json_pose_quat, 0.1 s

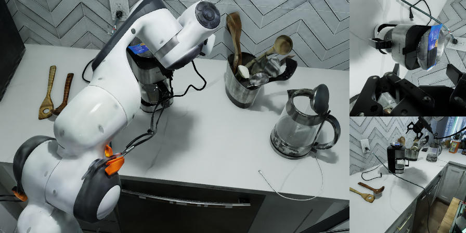R 652 -113 345, 48 40 -78, 59 50 63, 88. Camera -186 -279 1090, 61 10 -79, 16 -99 0
{"arm": {"position": [0.652, -0.113, 0.345], "rotation": [0.143, 0.398, 0.855, 0.301], "gripper": 0.088}}

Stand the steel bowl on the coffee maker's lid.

{"done": true}
